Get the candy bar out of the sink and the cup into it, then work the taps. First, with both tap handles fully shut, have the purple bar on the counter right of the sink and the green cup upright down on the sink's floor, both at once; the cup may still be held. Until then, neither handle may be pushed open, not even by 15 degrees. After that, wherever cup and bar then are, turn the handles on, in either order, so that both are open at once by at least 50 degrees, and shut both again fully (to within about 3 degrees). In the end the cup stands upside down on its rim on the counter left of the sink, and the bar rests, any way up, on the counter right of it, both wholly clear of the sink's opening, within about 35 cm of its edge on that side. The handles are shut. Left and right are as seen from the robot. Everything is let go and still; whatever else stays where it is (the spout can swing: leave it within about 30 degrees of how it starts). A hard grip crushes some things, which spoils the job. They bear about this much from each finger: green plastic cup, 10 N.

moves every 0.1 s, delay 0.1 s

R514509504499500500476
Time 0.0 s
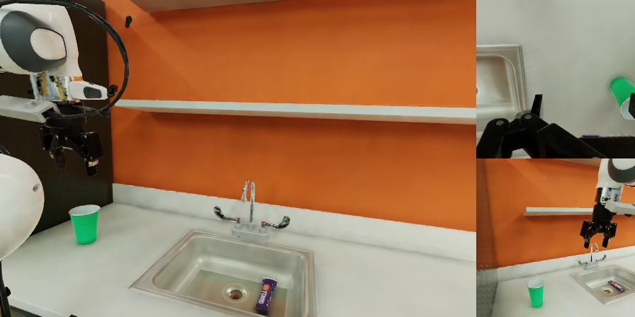C509 R406533386498598521404493526088e415450253

R528518507498500500476
R550531514497501500479
R568541520496501499489
R578549523495500499500
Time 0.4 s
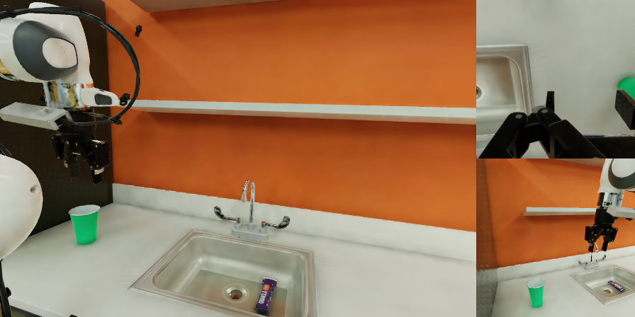C509 R414537387498598520404493528064e415448257

R580553525494500499500
R580554526493500500500
R580554527493500500500
R581552529493499500500
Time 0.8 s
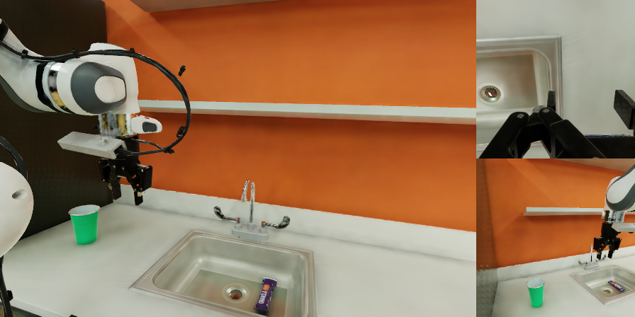C509 R439554392499599515405494530064e417440277

R582552531493499499500
R584553532493499499500
R585554532493499499500
R586555532493499499500
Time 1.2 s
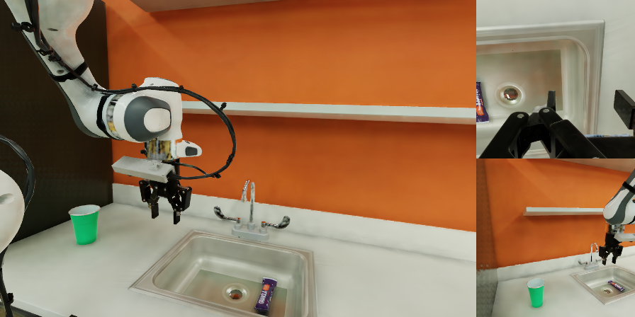C509 R458566397499599510405496531064e424436299

R587556532493499499500
R587556533494499499500
R587556533495499499500
R583554533496500499500
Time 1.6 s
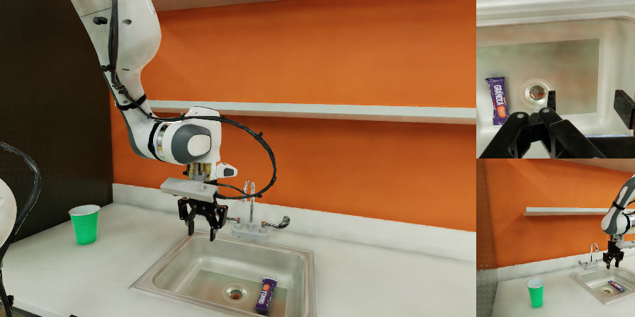C509 R485582404500600503405499532064e437442325

R580552532
R577549532498500500500
R576546531
R575545530
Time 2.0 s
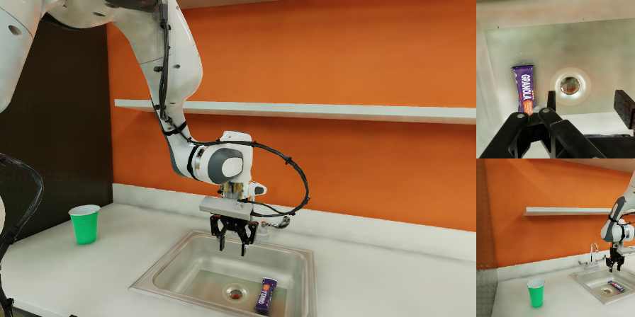C509 R504594409501600500406501533064e448451340

R573544529
R563538526
R552532524
R533521520500499503500
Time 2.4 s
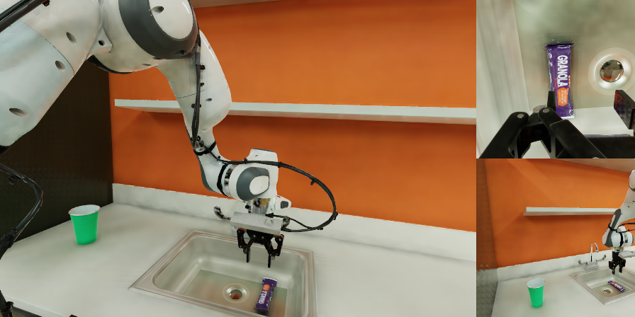C509 R523606414502600500406502533064e459464350

R518512516500499503500
R508504513500499503500
R503500510
R502498508
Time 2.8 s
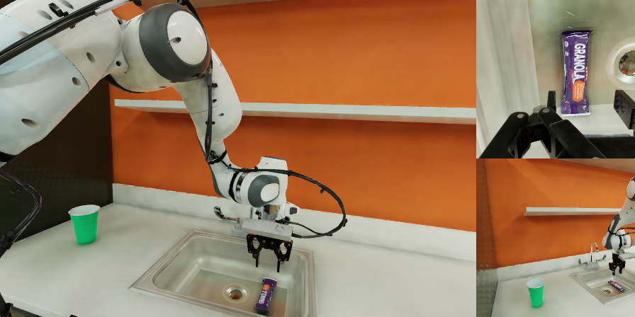C509 R529610417502600499406502533064e463471353

R502498506
R502499504
R502501502
R501502500
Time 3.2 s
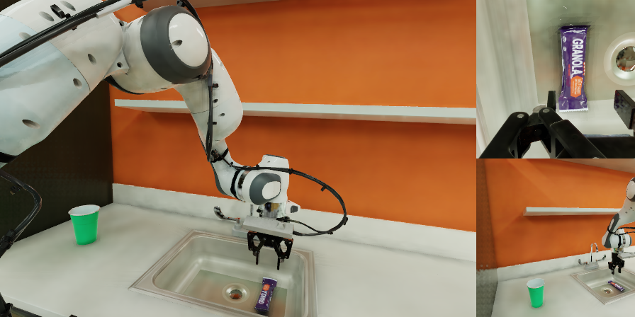C509 R530609419500600499405500532064e463471354

hold
hold
hold
hold
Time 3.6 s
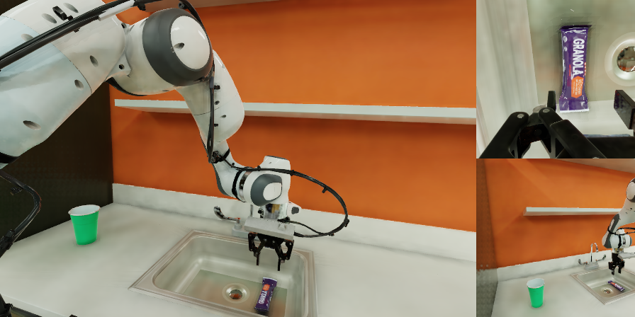C509 R530610419499600499405500532064e464473354

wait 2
R500513500
R500528500
R500543500
R503553501
R505554503
R507551504502500498500
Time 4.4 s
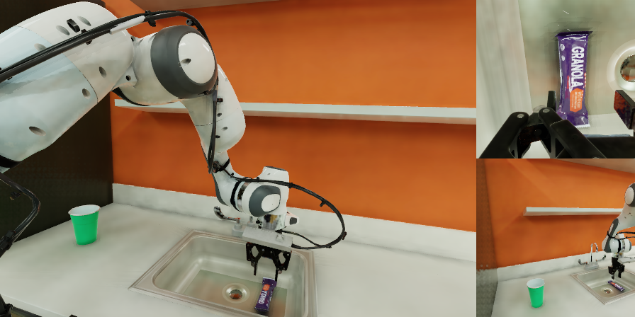C509 R528620418498600498405499532064e466478356

R507540505502500498500
R507530506502500498500
R507522507502499497500
R506518507503499497500
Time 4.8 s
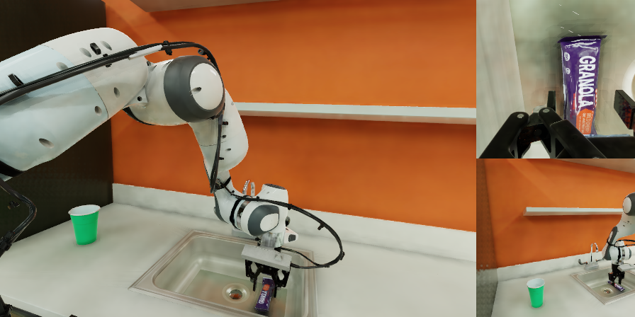C509 R528632417498600498405499533064e469486359

R506513506503500498500
R505509505502500498500
R505505504
R505503504
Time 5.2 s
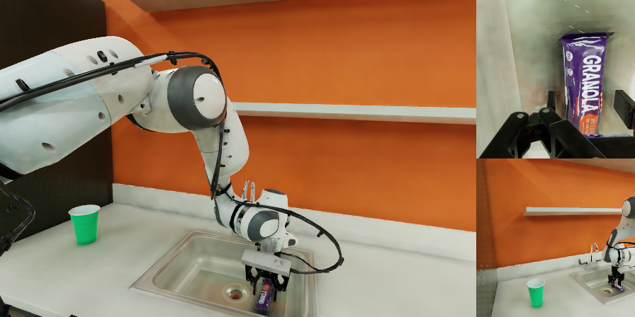C509 R529636418498600498405499533064e470489360

R504502503502500498460
R504502503502500498460
R503502502501500498460
R501502501501500499460
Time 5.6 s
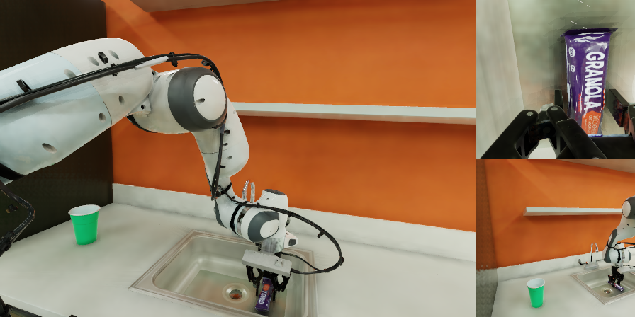C509 R530636419499600499405499533042e470489360

R500501500500499499460
R499502500500499500465
R499502500500500500465
R499502500500500500465
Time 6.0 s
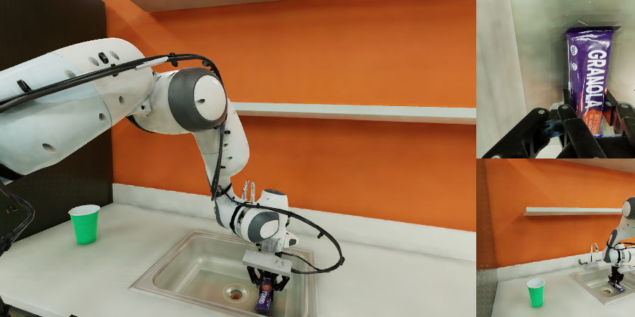C509 R530636419500600500405500532035e470489360

R499502499
R499502499
R499502499
R499502499
R499502499
R499502499
R499502499
R498485496
R497469492
R495448487
R494428483
R492414478
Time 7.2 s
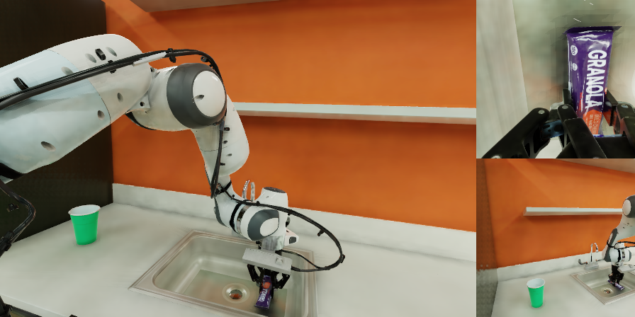C509 R530632419500600501405500532035e469486359

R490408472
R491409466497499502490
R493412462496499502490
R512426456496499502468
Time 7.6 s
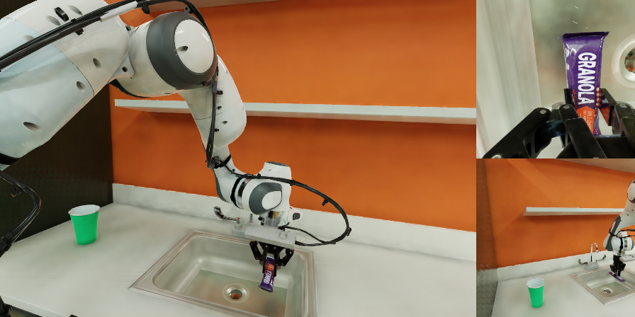C509 R531611417501600503405500533028e465472352

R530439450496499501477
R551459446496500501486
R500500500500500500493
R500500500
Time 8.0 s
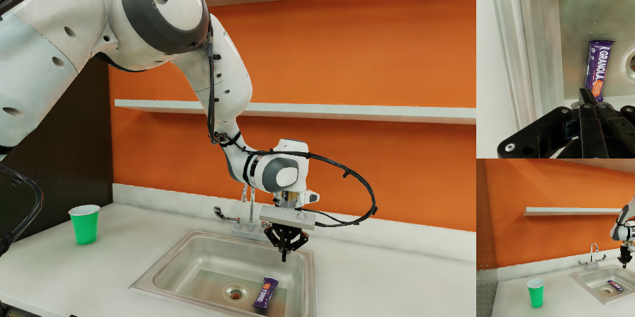C509 R541596407502600503406500533000e464463345

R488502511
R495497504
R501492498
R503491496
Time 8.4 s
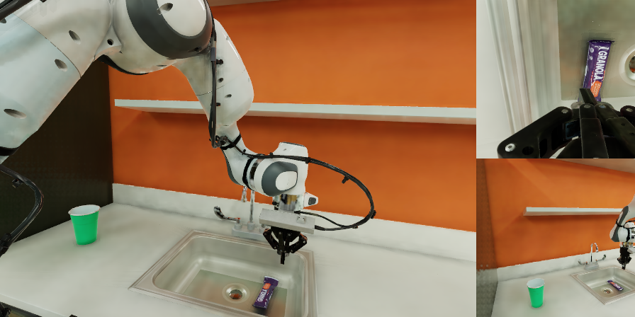C509 R539598410501600504405499531000e465464345

R503491496
R497499504498504499540
R490507512498506500540
R484515519497507500540
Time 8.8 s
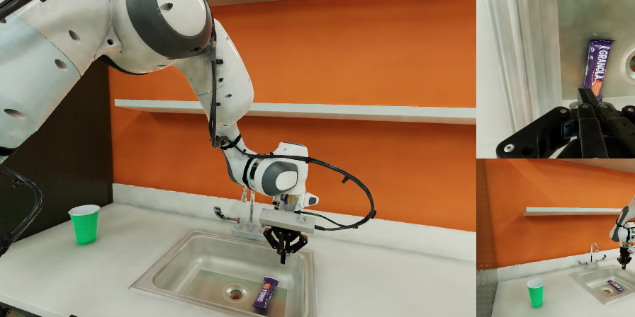C509 R539598410501600504405500532007e465464345

R481523525496507500540
R482526526496507500540
R485527525496507499534
R494519516496505499526
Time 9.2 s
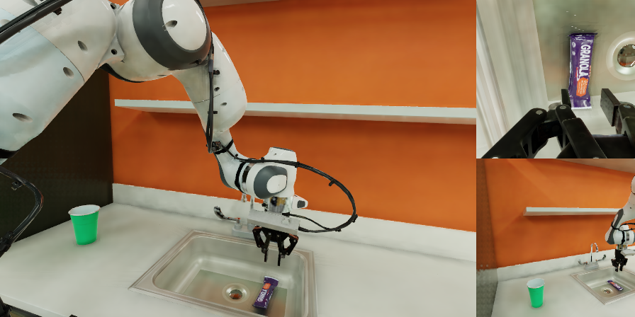C509 R531604416499600502407499538042e464467350

R501510508497504498517
R506503503498502498508
R507499500498502498500
R505498499
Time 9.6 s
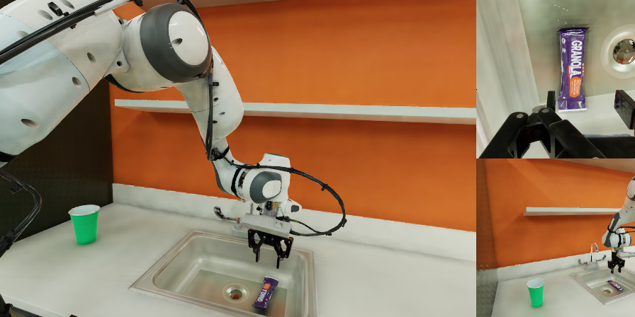C509 R530608420500600501409499540064e463471353

R503498499
hold
hold
hold
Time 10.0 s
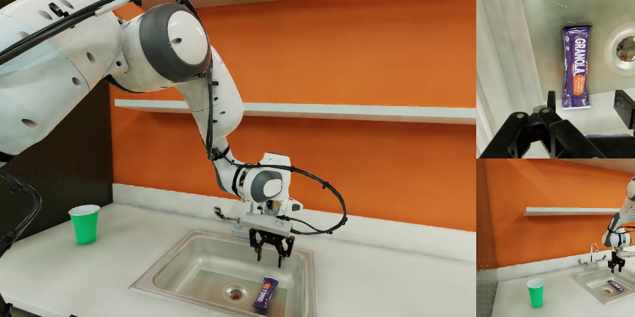C509 R531607420501600500409501542064e463471353

hold
hold
hold
hold
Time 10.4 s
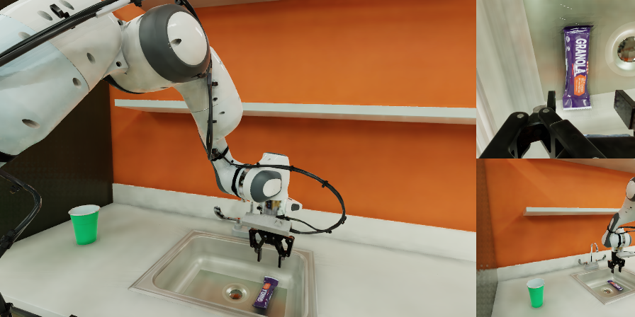C509 R531608420502600499409502542064e463471354

hold
hold
hold
R500513501
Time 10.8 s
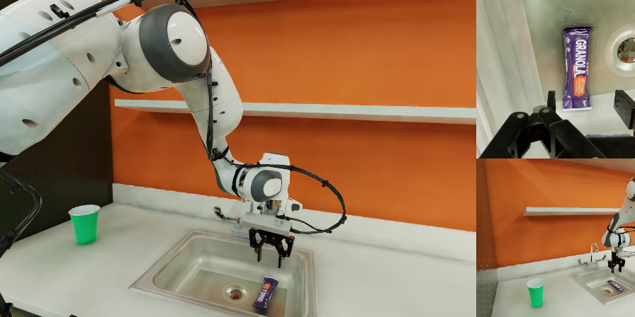C509 R531607419501600499409502542064e463471354

R499525501500499501500
R499538502
R500547504
R502550507503499501500
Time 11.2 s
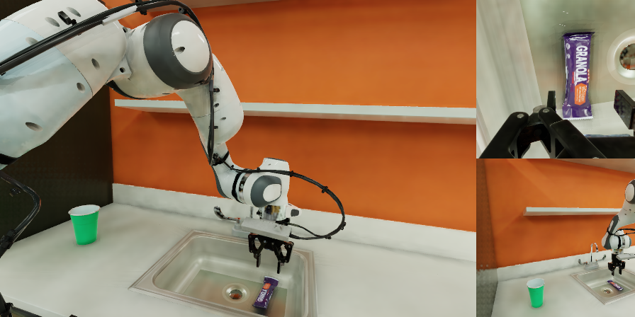C509 R530615418500600496409501541064e464475356

R503551509504499500500
R504543510505499500500
R504536510505499500500
R504526510505499500500
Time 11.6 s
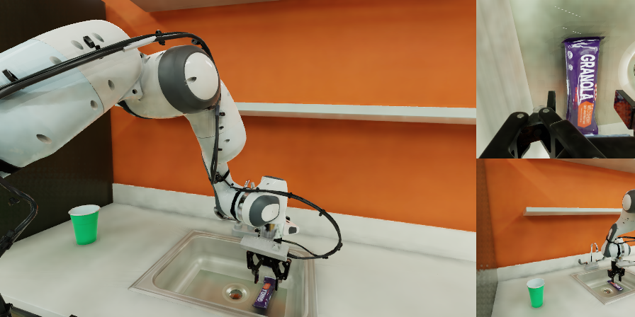C509 R529627418499600496409501541064e467483359

R504520509505500500500
R504517509505500500500
R503516508505500500500
R503512508505500500500
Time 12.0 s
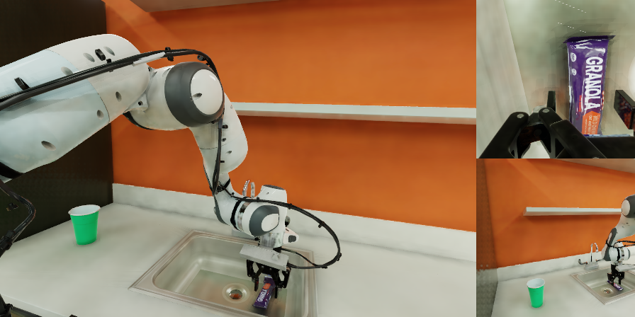C509 R530633418499600496409501541064e469488360

R502508508505500500500
R502505508505500500500
R502502508505500500500
R501502507505500500460
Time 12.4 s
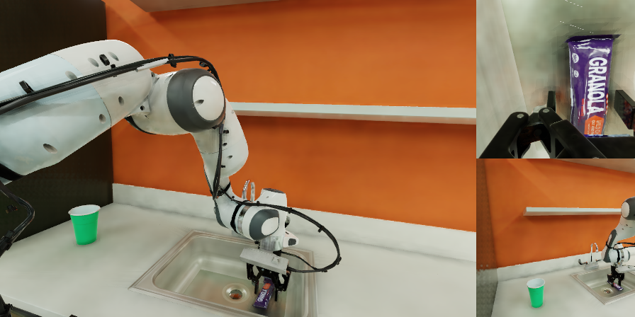C509 R530636419500600496409501541064e470490361

R501502507505500500460
R501502505504500501460
R500502502502499501460
R500501501501499501460
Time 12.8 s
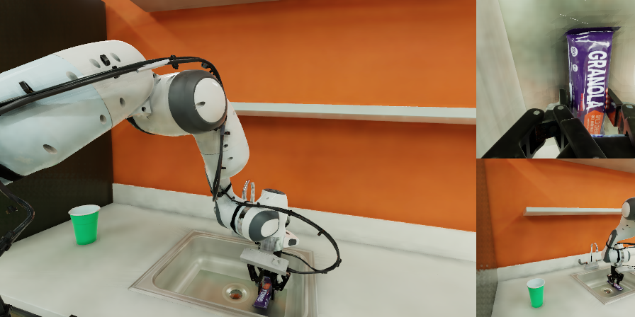C509 R530636420500600499409500541038e470490360

R498501501501499500465
R498501501500499500465
R498501500500500500465
R498501499
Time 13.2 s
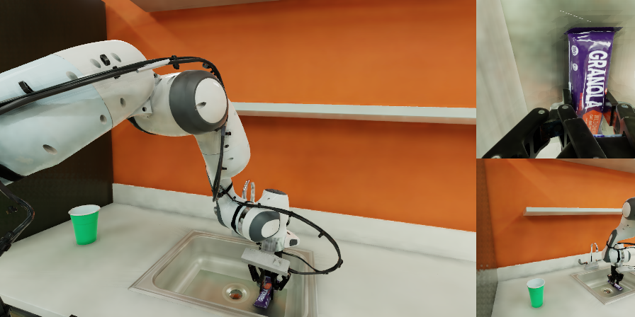C509 R531636421499600500409499541034e471490360

R498501499
R498501499
R498501499
R498501499
R498501499
R498501499
R497484495
R496468490
R494447485
R494428481
R494415477
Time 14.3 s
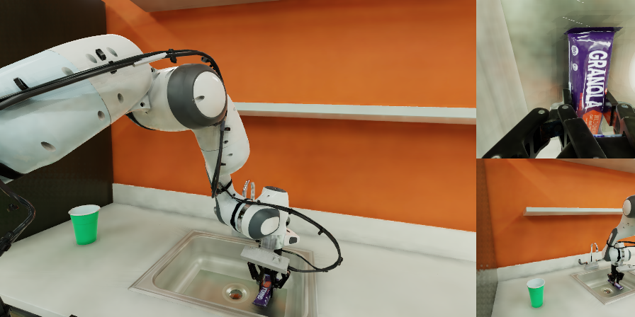C509 R530630420500600501409499541034e469484358

R492409471
R494410465
R497413462497499501490
R516427455497498501490
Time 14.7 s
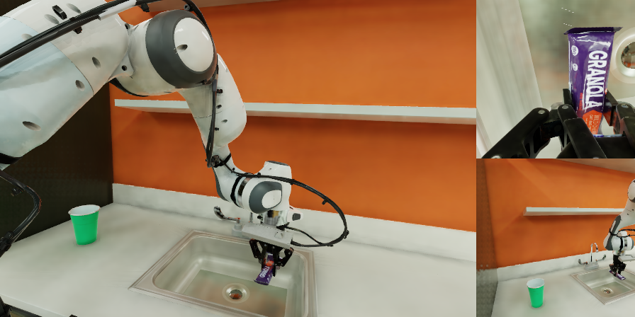C509 R531610417500600503409499542034e465471352

R535440450496498501490
R556460447496499501490
R571475446496499501490
R581485450497499500490
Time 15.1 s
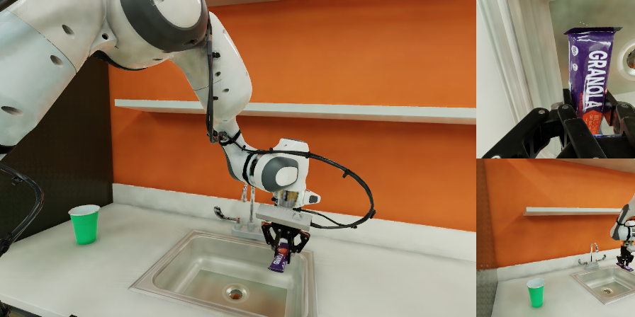C509 R543594404500600503409499542034e466463343

R586491456497499500490
R585497462497498501490
R583502466497498501490
R562517478497499501490
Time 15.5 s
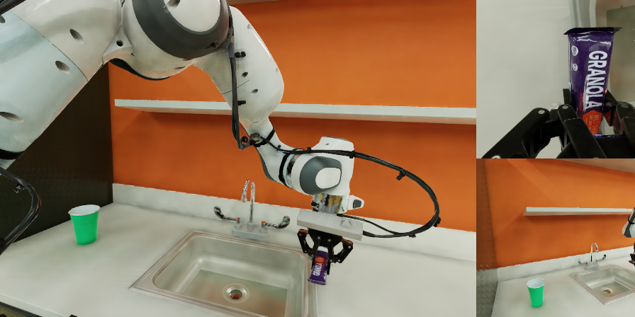C509 R563593392500600502409499541034e474467339

R542531487
R523533497
R512528502
R510518504
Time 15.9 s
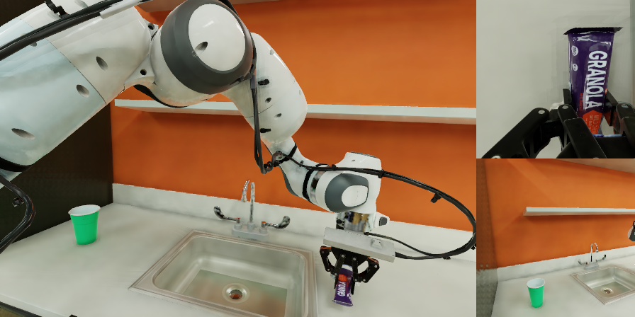C509 R574604387499600500409499541034e482478340

R512510503
R512501501
R500500500500500500490
hold
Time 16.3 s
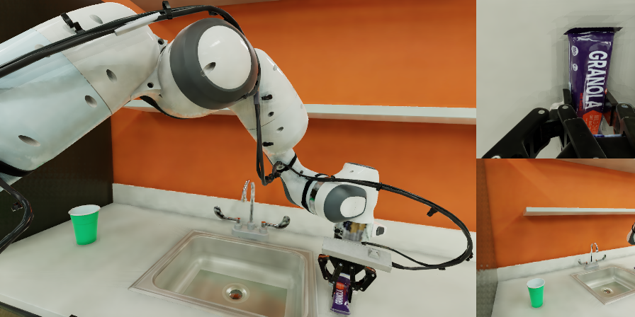C509 R574608387498600500409498541034e483481341

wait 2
R500500500500500500529
R500500500500500500529
R500500500500500500529
R501500499500500500522
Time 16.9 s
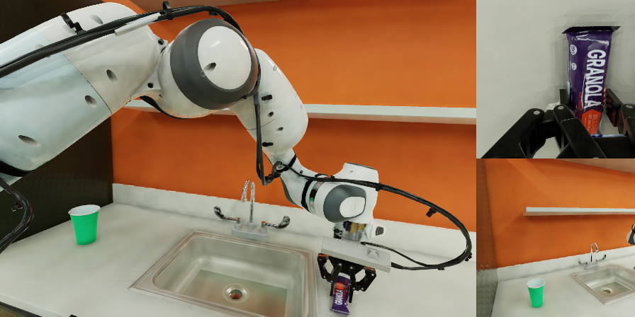C509 R573608388498600500409498541050e483482341

R503499497500500500513
R503497497500500499505
R504496497
R503496497
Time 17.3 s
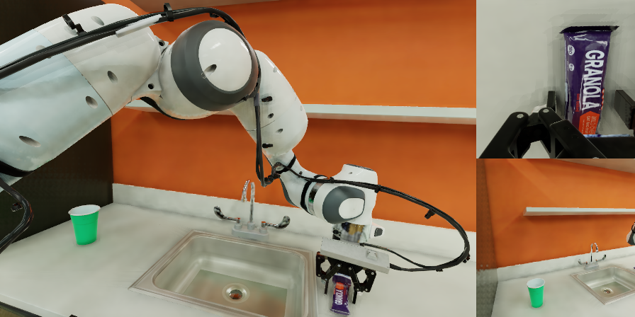C509 R573609388498600500409498541064e483482341

R502496497
R502496498
R501497498
R500497499
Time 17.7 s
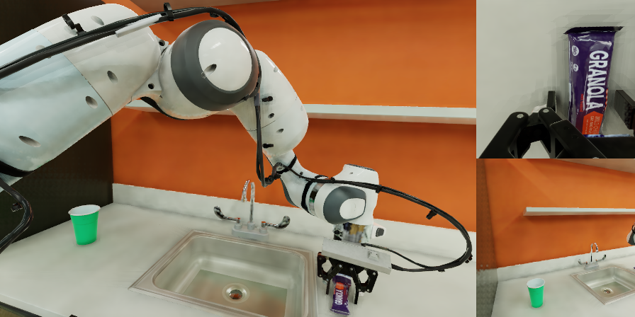C509 R574609387498600500409499541064e484482341

R500497500
R499497500
R499497500
R499497500
R499498500
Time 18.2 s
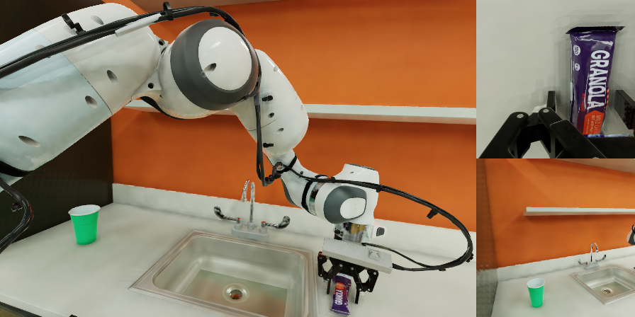C509 R574608387499600500409499541064e483482341

R498499499
R498500499
R498501499
R498500499
R498500499
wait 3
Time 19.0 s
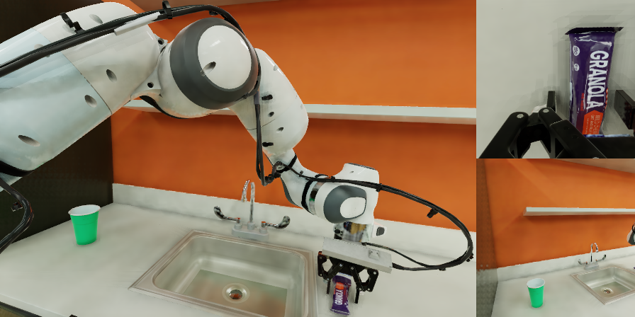C509 R574608387498600500409499541064e483481341

hold
R499483501
R499466501
R481451505498504504524
R463442508496508507524
R437453514493514511521
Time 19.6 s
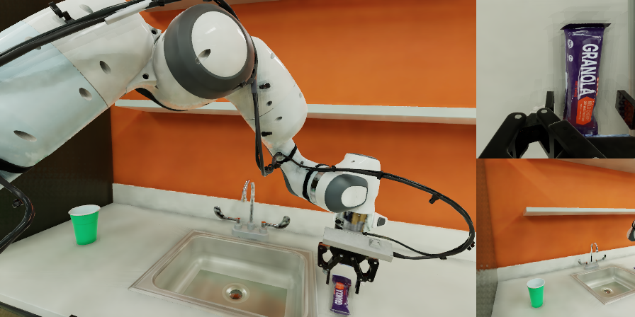C509 R572600389497600500409497541071e481477340

R419468519491519514512
R407483521490522515500
R404492522490523516500
R404494521490524516500
